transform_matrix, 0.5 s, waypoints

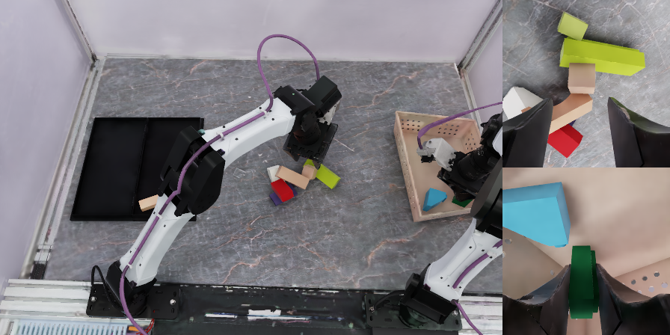R 284 -455 41, 8 16 -98, 90 -45 1, 23. L 343 -86 80, 21 -29 -93, -46 -87 17, 51. Camera -184 24 955, 50 3 -87, 4 -100 -1
right matrix: 0.438 0.895 0.084 0.284 0.881 -0.446 0.156 -0.455 0.177 0.006 -0.984 0.041; gripper: 0.023
left matrix: 0.863 -0.457 0.215 0.343 -0.389 -0.873 -0.295 -0.086 0.322 0.171 -0.931 0.080; gripper: 0.051

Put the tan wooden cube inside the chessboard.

right matrix: 0.438 0.895 0.083 0.283 0.881 -0.446 0.157 -0.456 0.177 0.004 -0.984 0.074; gripper: 0.035
left matrix: 0.860 -0.465 0.210 0.340 -0.396 -0.868 -0.300 -0.093 0.321 0.175 -0.931 0.036; gripper: 0.052
